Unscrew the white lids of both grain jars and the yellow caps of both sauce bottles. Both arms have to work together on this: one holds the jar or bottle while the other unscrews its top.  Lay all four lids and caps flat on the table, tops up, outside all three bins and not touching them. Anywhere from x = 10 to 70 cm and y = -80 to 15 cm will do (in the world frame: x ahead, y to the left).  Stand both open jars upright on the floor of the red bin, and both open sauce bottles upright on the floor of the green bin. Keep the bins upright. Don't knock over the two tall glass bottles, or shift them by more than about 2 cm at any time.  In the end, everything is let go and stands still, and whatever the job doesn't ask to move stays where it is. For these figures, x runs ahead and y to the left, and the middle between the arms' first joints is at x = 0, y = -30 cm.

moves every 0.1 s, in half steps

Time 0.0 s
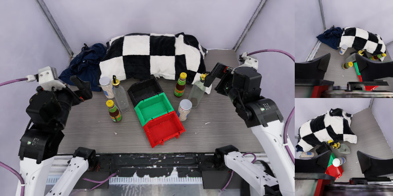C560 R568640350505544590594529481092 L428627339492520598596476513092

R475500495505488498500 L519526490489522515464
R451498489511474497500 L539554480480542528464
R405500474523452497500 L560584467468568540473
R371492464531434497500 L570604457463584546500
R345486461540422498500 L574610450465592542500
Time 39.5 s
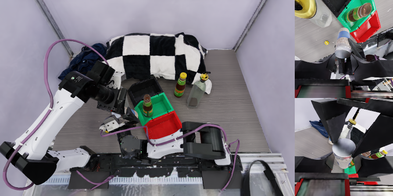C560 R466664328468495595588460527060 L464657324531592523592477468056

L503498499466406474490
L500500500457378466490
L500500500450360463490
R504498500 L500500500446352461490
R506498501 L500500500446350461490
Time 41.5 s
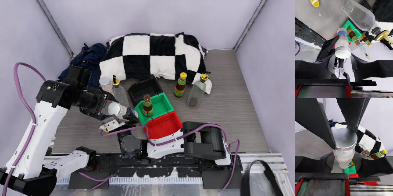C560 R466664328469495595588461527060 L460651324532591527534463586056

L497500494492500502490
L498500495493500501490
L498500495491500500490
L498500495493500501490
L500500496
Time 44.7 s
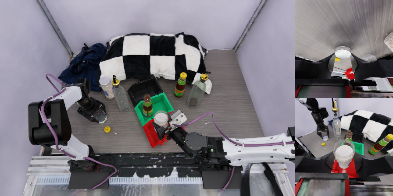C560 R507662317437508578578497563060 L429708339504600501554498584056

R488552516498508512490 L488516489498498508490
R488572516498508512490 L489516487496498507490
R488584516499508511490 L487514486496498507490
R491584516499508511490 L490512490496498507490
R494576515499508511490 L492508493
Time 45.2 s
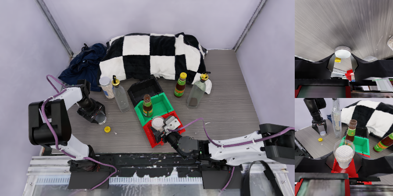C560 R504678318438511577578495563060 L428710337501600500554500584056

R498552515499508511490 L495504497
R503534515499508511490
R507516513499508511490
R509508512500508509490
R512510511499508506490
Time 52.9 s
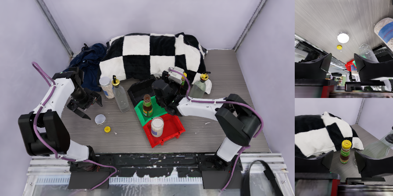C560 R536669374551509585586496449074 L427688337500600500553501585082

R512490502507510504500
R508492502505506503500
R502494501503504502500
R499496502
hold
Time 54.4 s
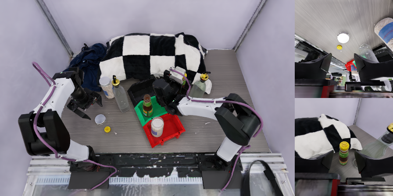C560 R538669374555508583584497445074 L427688337500600499553501585082

R496496503
R496496503
R496496503
R497498501
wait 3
R501514507503498504500
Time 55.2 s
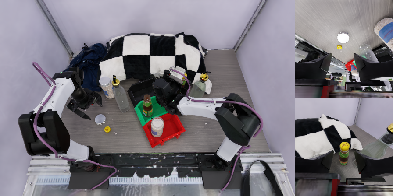C560 R538668374555508583584498445074 L427688337500600499553501585082

R501528514506498506500
R509558521504498505500
R518588524
R524600518496498495500
R523592516496496495500
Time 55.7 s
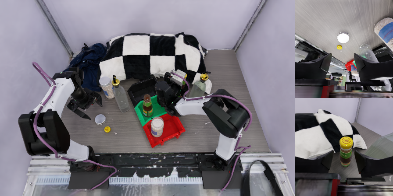C560 R539677378556507583583502444074 L427688337500600499553501585082

R517566507496496495500
R514548503497496496500
R512530500497496496490
R511522497496496495490
R511520492494498494483
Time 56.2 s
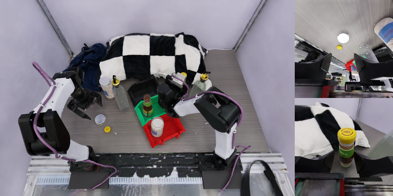C560 R540685380555507583583503445064 L427688337500600499553501585082

R511520492495498493490
R511520492495498493467
R511520492494496494473
R508518493494496494480
R508518493492498493480
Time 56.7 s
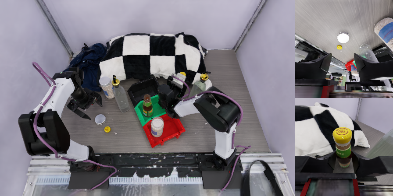C560 R541685380555506583583503444050 L427688337500600499553501585082

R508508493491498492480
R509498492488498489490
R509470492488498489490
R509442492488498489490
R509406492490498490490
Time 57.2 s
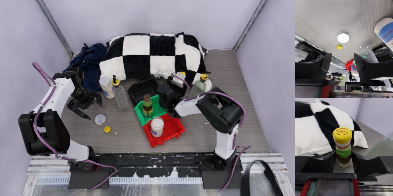C560 R541685379554509584584495447050 L427688337500600499553501585082

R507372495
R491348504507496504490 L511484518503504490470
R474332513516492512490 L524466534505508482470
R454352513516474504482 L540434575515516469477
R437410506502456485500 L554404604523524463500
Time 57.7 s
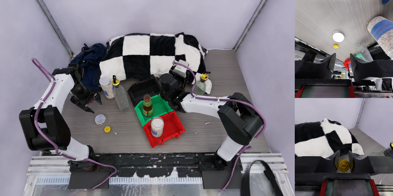C560 R540664380549507587587495451030 L430684345507600503555493584052

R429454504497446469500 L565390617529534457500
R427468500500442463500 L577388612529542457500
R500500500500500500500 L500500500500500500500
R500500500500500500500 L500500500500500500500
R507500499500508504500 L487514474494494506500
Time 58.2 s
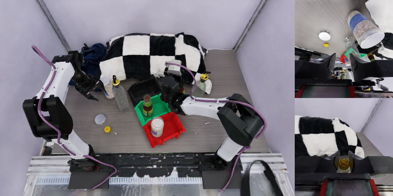C560 R534663381535506594593484466030 L435678355520598508560482578052

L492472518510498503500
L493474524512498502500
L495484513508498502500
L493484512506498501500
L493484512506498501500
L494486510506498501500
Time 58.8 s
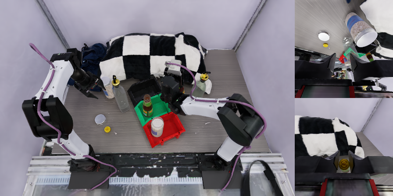C560 R534663381535506593593484466030 L435675358519597511560479577052

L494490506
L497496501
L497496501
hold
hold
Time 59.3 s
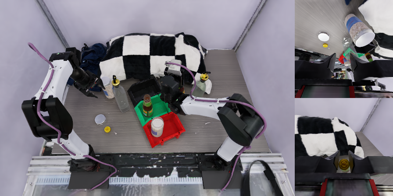C560 R534663381536506593592483465030 L435674358519597512560479577052

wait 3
R502498501
R504498500503502504500
R509498500502506505505
R512498502503508506505
R519498504504512509508
R523494504508514511505
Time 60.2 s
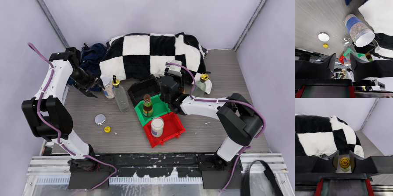C560 R535665380539507592591484463036 L434674358519597512560479577052

R526492503508516514507
R529490502510518515505
R528490500510520515507
R527490497510520515505
R525490496508520514507
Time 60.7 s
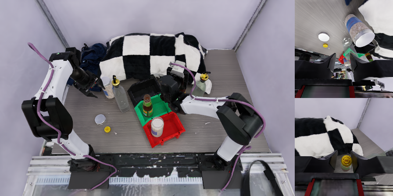C560 R539666380547507588588490454046 L434674358519597512560479577052

R525490493508518514505
R522490494508516514508
R518490492508514511505
R516486493508512511505
R512482495508510509500
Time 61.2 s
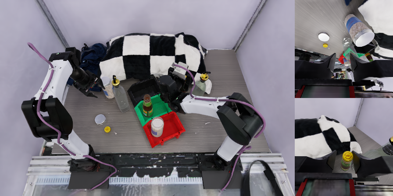C560 R542667378553508584585494447055 L434674358519597513560478577052

R508480498508506509500
R507478499508504507500
R504478500508502507500
R503478502506502506500
R503478502506502506500
R503478502506502506500
R503480502506502506500
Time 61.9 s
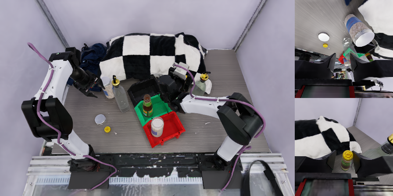C560 R542667378555508583584496445055 L434674358519597513560478577052

R503482502506500506500
R503484502504500505500
R502488501
R500494500
hold
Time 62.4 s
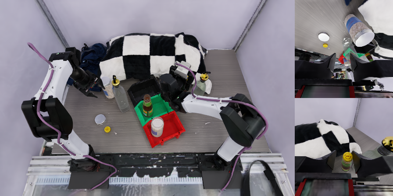C560 R543664378555507583583499445056 L434674358519597513560478577052

hold
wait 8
R501510498500500500505
R501520494500502500505
R503540490502500501508
R504562489502500501505
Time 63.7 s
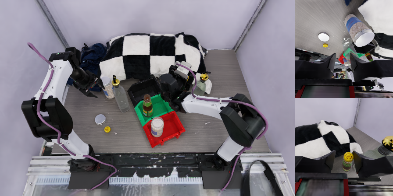C560 R543664378555507583583502445062 L434674358519597513560478577052

R505588487
R502608488
R501612489494500494500
R504606489494500494500
R505586487496500495500
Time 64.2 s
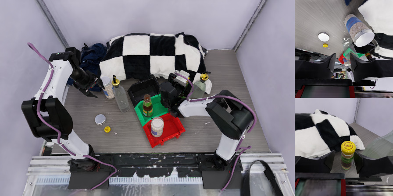C560 R543678377556507583583501444064 L434674358519597513560478577052

R504574489
R504562489496500495500
R504552489494498494500
R505544487492498493491
R506540485492498493491
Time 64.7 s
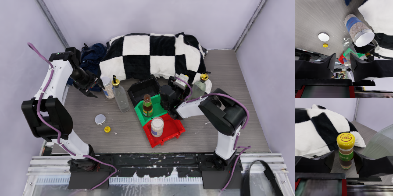C560 R543683377556507582582503443060 L434674358519597513560478577052

R506538485492498493467
R509540484491498492473
R508538486491496492480
R509538484492498491482
R507528483488498489482
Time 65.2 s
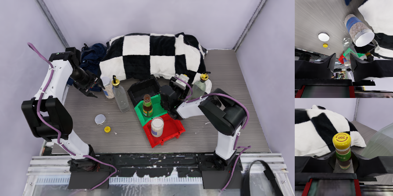C560 R543683377556507582582504443048 L434674358519597513560478577052

R507516483486498485482
R505484487484498484490
R504452489482498483490
R499410493484498484490
R493370501492500491490
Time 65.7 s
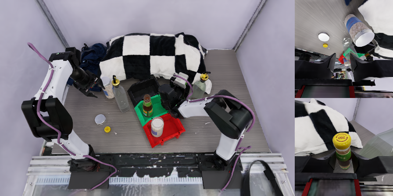C560 R544681376556510583583491445048 L434674358519597513560478577052

R480344512504498500490
R473338515512496507490
R460366514509480500490
R448392514503466490490
R440426512503452479490 L518482513506512494500
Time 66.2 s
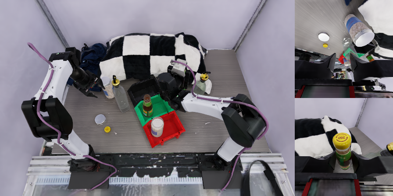C560 R539663379547511588588488454048 L434674358519597513560478577052

R438440513509444475490 L535464524512526486500
R445452508516446472490 L570438551522548478500
R452464503519450467490 L602428567527568472500
R457462503523456467490 L638436573528584470500
R459460504526458471490 L657444568529592468500
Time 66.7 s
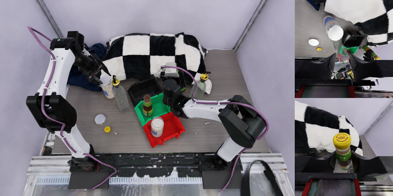C560 R532666380521506598593468482048 L447659372533591525575459552052

R460466505528462470490 L664452551532594472500
R463474504528466467490 L668454540537594475500
R466474504529470468490 L675458516541590484500
R469470503532474468490 L679460500545586489500
R474464501534478469490 L678468478542574494500
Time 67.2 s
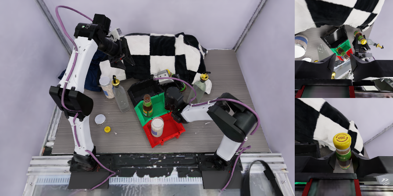C560 R527671380502500600585447498048 L478647379554580526584445495052

R477462501534480469490 L673474469539562497500
R482462499530484476490 L646488470526542499500
R488460498528488483490 L622500479517526498500
R490452497526492494490 L585514493510514499500
R492448498525494500490 L560520499504506500500
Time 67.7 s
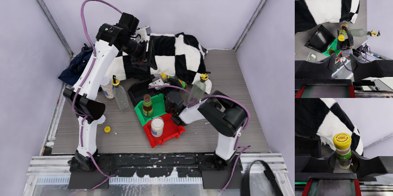C560 R525674380494496600575434502048 L501642370561576522578447468052

R495448497523496504490 L538520510
R497450498520498505490 L529520514
R497452496519498506490 L524520514
R497454496519498506490 L523520516
R497456496519498506490 L522520515
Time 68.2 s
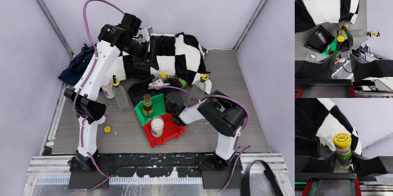C560 R524672381493493600574433501048 L503642369561576523579447468052

R499460497517498507490 L522520515
R499468497512498507490 L521518512
R498478499509498508490 L514512508
R498484499505498507490 L507506504
R498490499503500506490
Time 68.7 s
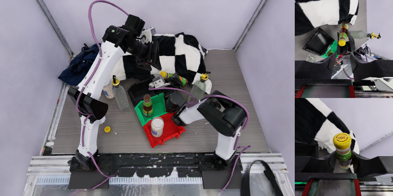C560 R524668380493487599576435497048 L506644371561576523578447467052

R498496499
hold
hold
hold
L513520505508506502500
L528538511517514503500
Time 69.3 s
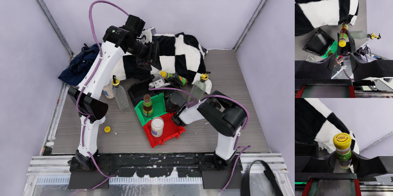C560 R524668380493487599576435497048 L506647372561576522578447467052

L538554510524524507500
L543540506533532507500
L537510507537532503500
L529498510536530502500
L517494507527522501500
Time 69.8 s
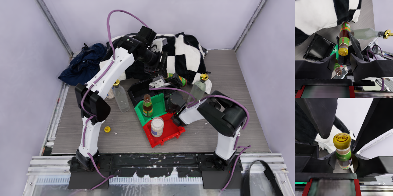C560 R524668380493487599577436497048 L514658372560577521574455450052

L509492505521516500500
L503494502513510501493
L503494499509508500493
L501488498509506500494
L501488498507506499500
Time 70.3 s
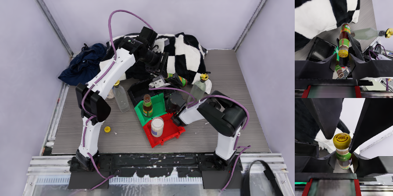C560 R524669380493487599577436497048 L514659373560577522573458446045

L501488498507506499500
R499496502 L501488498507506499500
R499496502 L501488498507504499500
R499496502 L499488497
R499496502 L497488496503502499470
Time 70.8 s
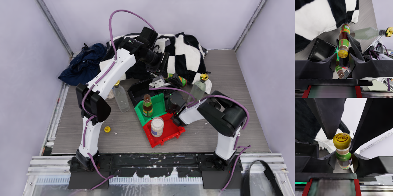C560 R524669380493487599576436497048 L515659373561576522572459443041

R499496502 L495488497501500498470
R499496502 L495488497501500498478
R499496502 L497490496501500498484
R499496502 L499488497490486494484
L500486496479474488484
L501486498458446481490
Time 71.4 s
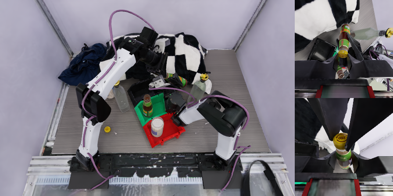C560 R524669380493487599577436497048 L515659373560577522573458447031

L502486501438422472490
R499496502 L501484503419400464490
R499496502 L503484504406386459490
R500494500 L503484504401380456490
R500494500 L500484504399376455490
